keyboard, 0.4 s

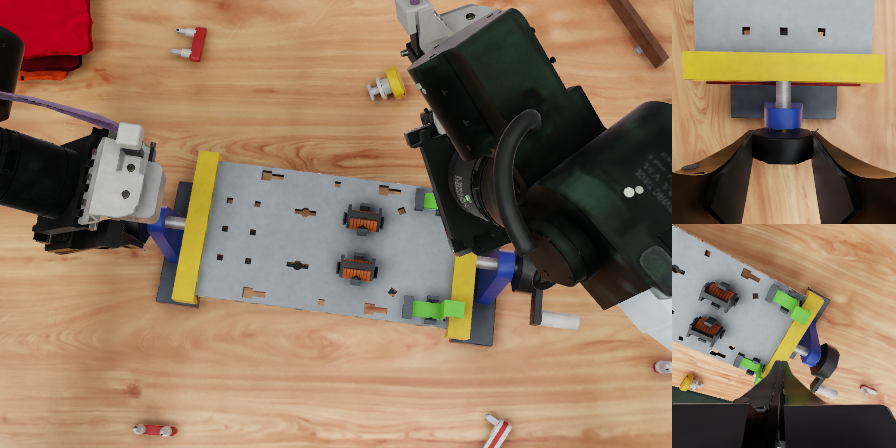R 98 552 151, -14 91 39, 93 -1 36, 0. L -184 645 167, 70 71 -8, -12 1 -99, 44. Camera 755, 0 97 24, 100 0 0

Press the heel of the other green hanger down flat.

R> d3 f18 w15 L> x44
